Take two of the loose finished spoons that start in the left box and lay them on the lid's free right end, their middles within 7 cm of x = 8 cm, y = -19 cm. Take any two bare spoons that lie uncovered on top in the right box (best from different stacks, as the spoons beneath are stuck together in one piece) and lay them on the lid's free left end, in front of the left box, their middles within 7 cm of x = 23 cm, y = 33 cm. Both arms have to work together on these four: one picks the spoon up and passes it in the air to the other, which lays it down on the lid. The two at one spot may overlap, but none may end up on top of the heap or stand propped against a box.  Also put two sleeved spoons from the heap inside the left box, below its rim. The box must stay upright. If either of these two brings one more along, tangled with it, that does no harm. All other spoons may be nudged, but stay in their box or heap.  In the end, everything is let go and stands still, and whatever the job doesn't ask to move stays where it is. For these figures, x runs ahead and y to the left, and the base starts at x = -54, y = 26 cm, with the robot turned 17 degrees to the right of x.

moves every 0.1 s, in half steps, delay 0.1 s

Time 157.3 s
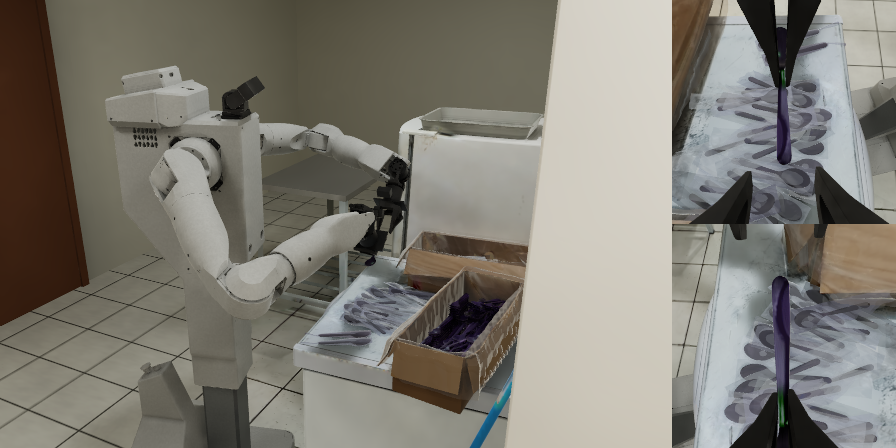C520 R531682671526573563592501461006e449660554 L538672690474573437408500538038e488629811 E506555

R493502509e509468489 L494496500
R500490502 L498494502
R514482493 L500494504
R506494498 L500492504
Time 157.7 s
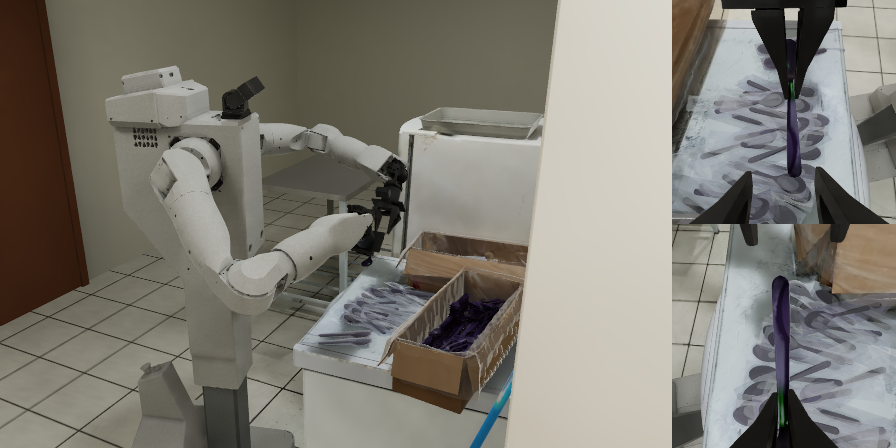C520 R529682673525573563592502462006e450657553 L537672689474572436407500537038e487630812 E506555

L500494502
L500496500
L498496500
L500496500
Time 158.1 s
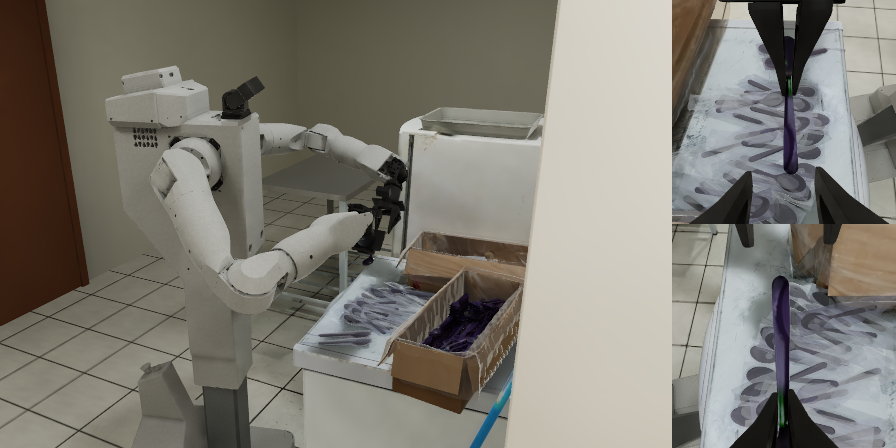C520 R530682673525573563592502462006e450657553 L537672690474572436407499536038e487630812 E506555

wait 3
R500496500
hold
hold
R500496500
L498504496
L495512490
L491528483498500500493
L489534481496500500493
R500496500 L485534481496500500495
L487522485
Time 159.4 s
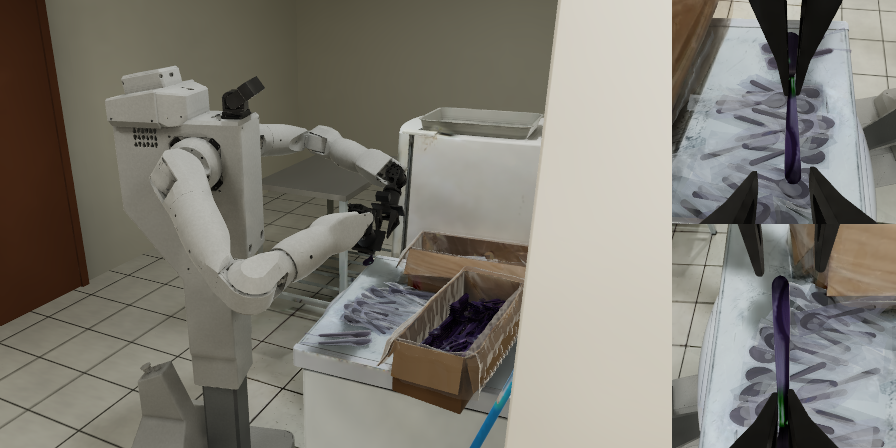C520 R530682673525573563592502462006e450657553 L536678688476571434406500534031e486632812 E506555

L489514487500502500495
R500496502 L493512484500502500495
R500496502 L493510484
L493510486
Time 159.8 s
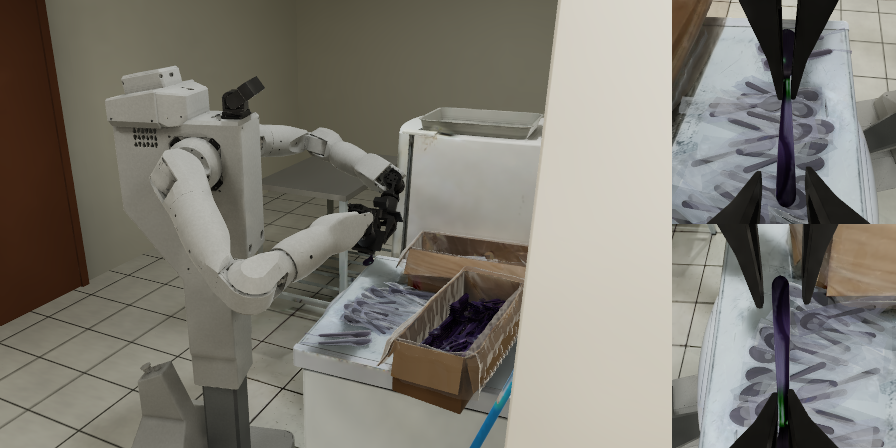C520 R530682673525573563592501462006e450657553 L535680685475571434406500535026e487634811 E506555

L493514488
L495510490498500500500
L495506488
L495506488
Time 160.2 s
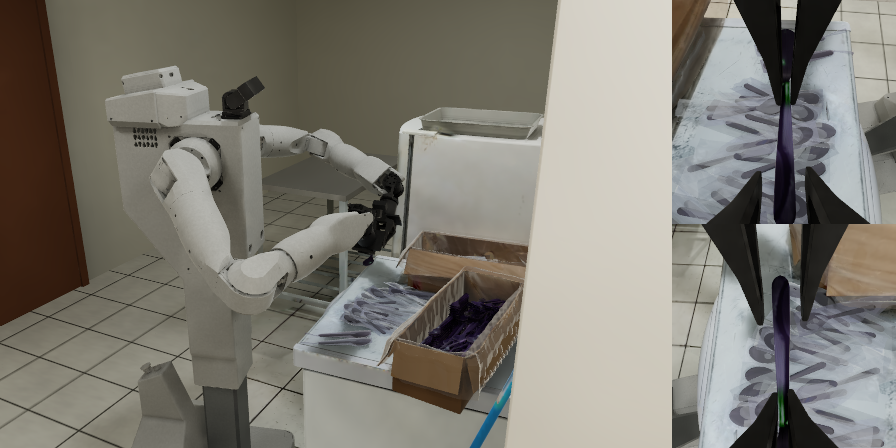C520 R530682673525573563592501462006e450657553 L534683684476570433406500534026e487635810 E506555

L497504490500502500474
L498502494500502500474
L496500496500502500488
L496498496500502500491
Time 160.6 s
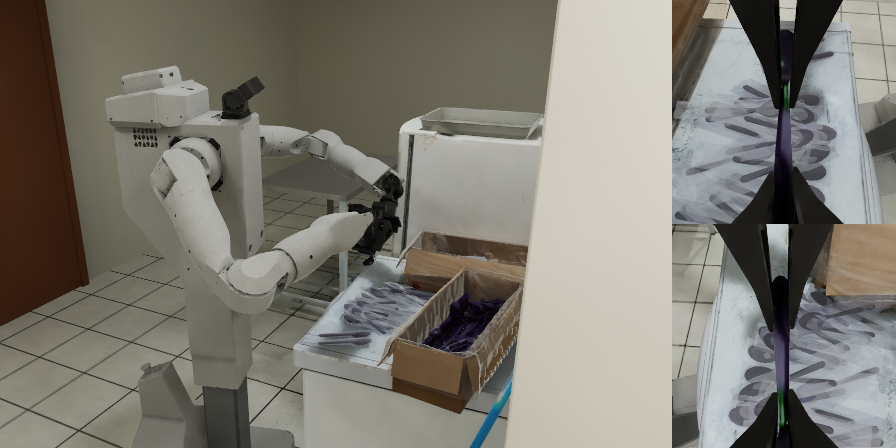C520 R530683673525573563592501462006e450657553 L534683683475570433406500535010e487635810 E506555

L498498496500502500491
L498498496500502500491
L498498496
L498498496
R498496500
R500496500
hold
hold
R498496500
hold
hold
R500496500
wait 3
R500496500500500500517 L500496500
R500496500500500500517
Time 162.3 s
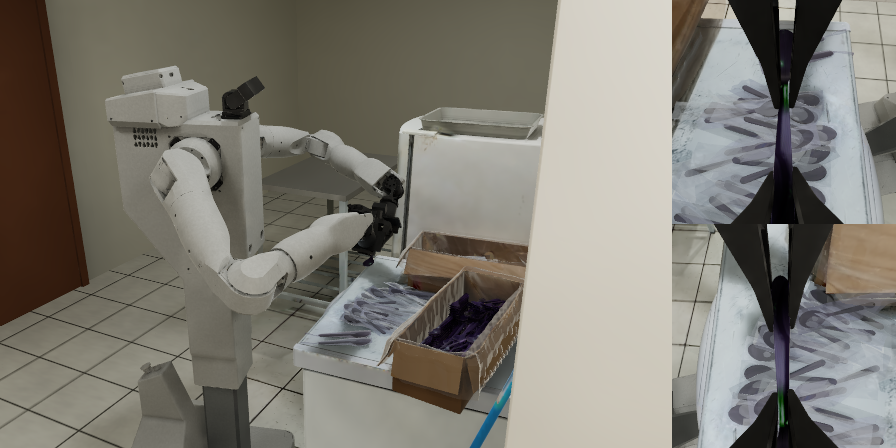C520 R530683672525574563592501462008e450657553 L534684683475570433406500535010e488635809 E506555

R500496500500500500514
L502496500
L502496500
L500494500
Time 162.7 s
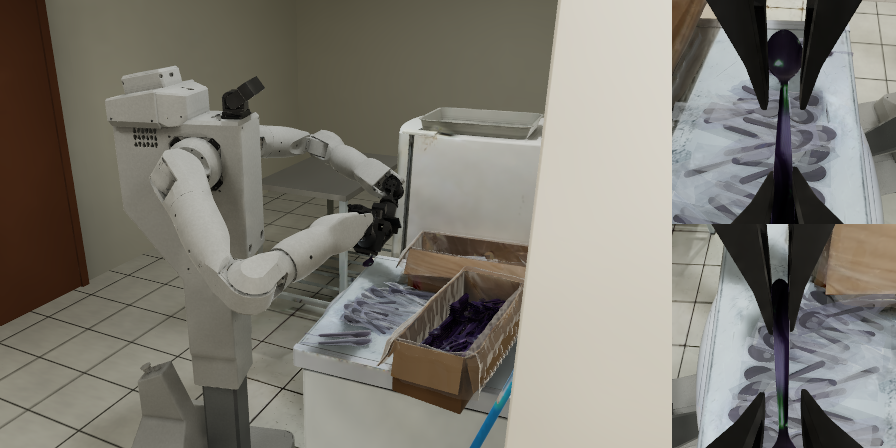C520 R530683672525573563592501462022e450657553 L534684683474570433406500535010e488635809 E506555

L500496500
R500498500500500500511 L502496502
R500498500500500500511 L500496502
R500496500500500500506 L500496500
hold
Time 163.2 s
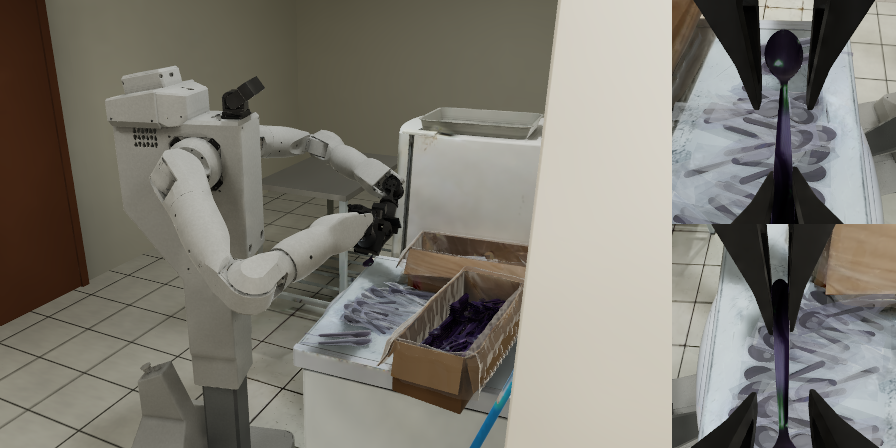C520 R530683672525573563592501462032e450657553 L534684683474570433406500535010e488635809 E506555

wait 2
R498494498500500500506 L500496502
R498490494500500500506
R496476478 L497498508500496500491
R497466462500502500500e491440465 L493500515500492500491
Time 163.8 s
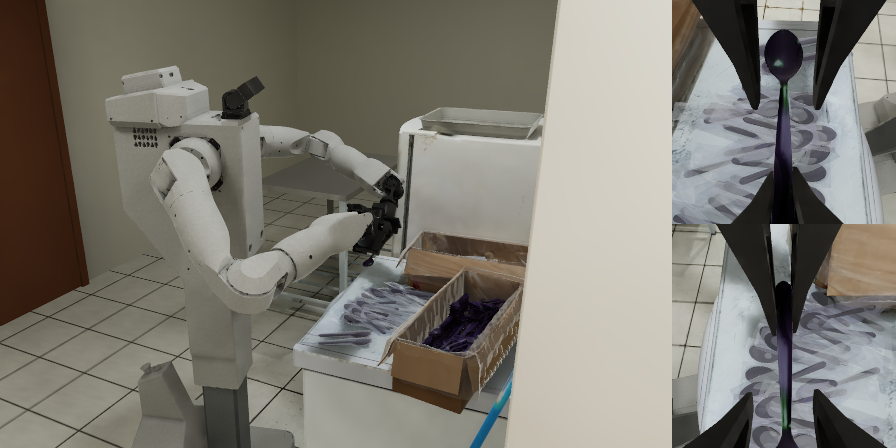C520 R529682672525573564593502462037e450655551 L533684683475570433406500535010e486635811 E506555

R510470447496506500500e493430460 L485506543500482500491
R531470437494508498500e493432464 L479512568500474502491
R544480441494508496500 L474514582500470502491
R546494446494508498500 L476514582500470502491
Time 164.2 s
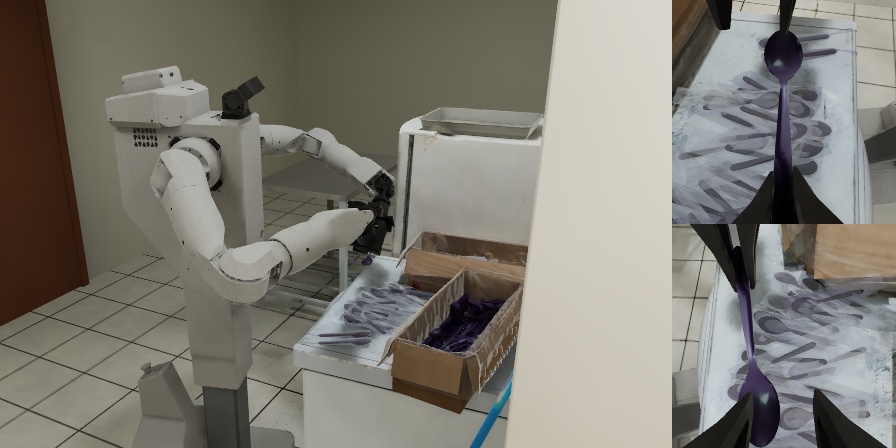C520 R533677661527575560591501458037e448646546 L530686691485569430402501521010e478633818 E506555

R531502463496506500500 L479508562500478502491
R527506466496504502500e505462490 L479510562500476502491
R533504461494504500500e507456489 L477508566500472500491
R537492461496506498500 L474508558500478502491
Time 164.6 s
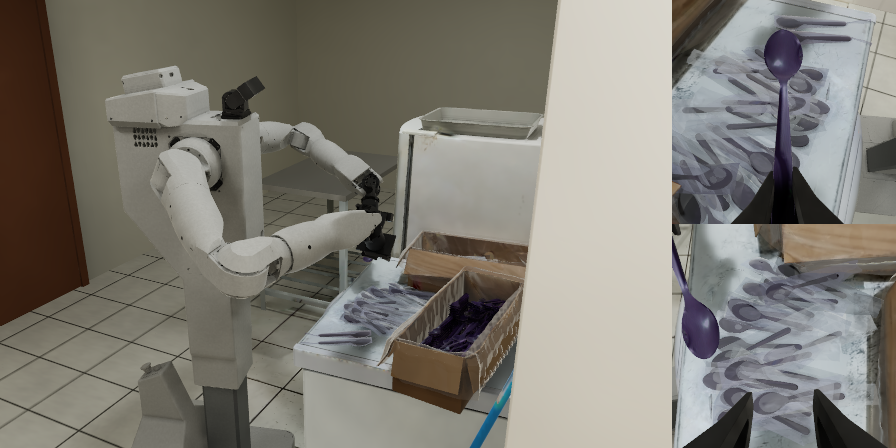C520 R536682655526578557590502456037e448642544 L526687702498568427400501504010e464630828 E506555

R547484454496508496500 L479512566502478502491
R541498455494506500500 L479512570500472500491
R531504463496506500500e508466495 L474510556500478502491
R533504463496506500500e508462495 L473512566500478504491
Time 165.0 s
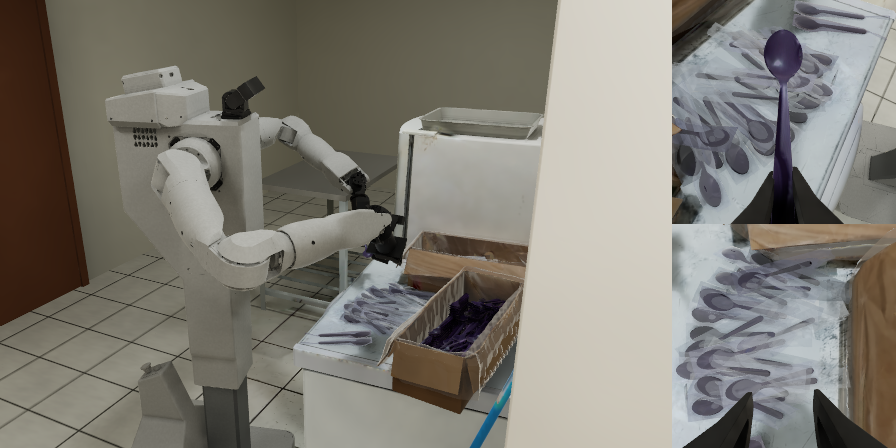C520 R545682646530579553588500452037e449637543 L521690715509569428401500488010e451624835 E506555

R539494461496506500500 L479510570500472500491
R543486463496506496500 L476506556500478500491
R537496461494506498500 L479516564502476502491
R535502459496506502500 L489518567500472500491
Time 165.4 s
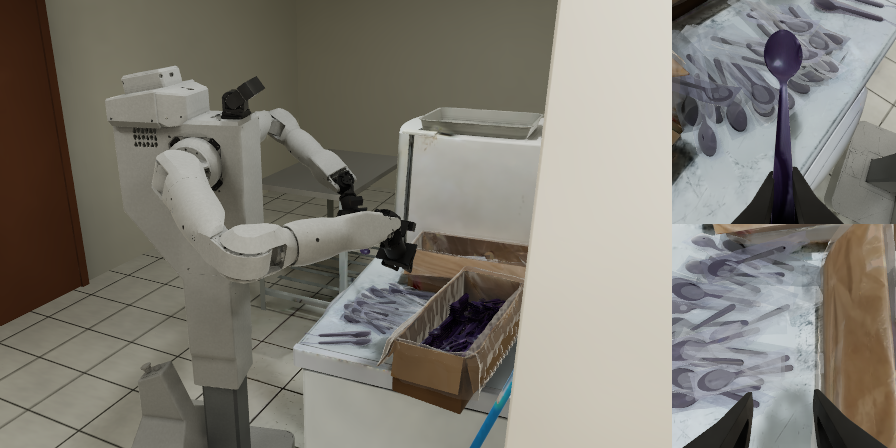C520 R551682639532581550586498449037e451633543 L519692726522568430404501471010e438618840 E506555

R529504466496504502500e510470499 L488516551498478502491
R533500463496506500500e512466501 L494524557500476502491
R541490463496506498500 L507530560500470500491
R538488469496504496500 L504524548500476500491
